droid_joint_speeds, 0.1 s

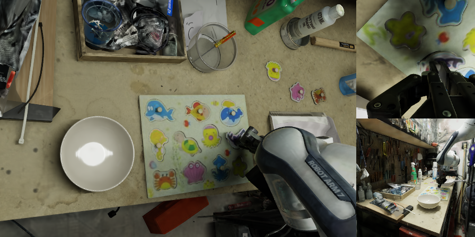R joints -32 18 -4 -127 24 157 -19, 489 -354 30, 24 -1 -97, 61 78 14, 11. Camera 444 203 715, 13 -48 -87, -6 -88 48

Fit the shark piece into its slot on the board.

[-0.01, -0.03, 0.02, -0.04, 0.05, 0.03, -0.03, 1.00]
